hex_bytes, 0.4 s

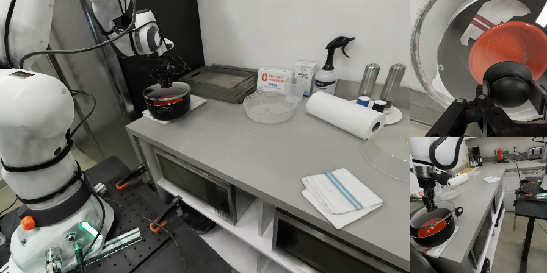R -249 373 1062, 2 96 27, -98 -3 17, 46. Camera 562, -7 56 82, 99 12 0

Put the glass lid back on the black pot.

7AB88C8168037FA7C5E90
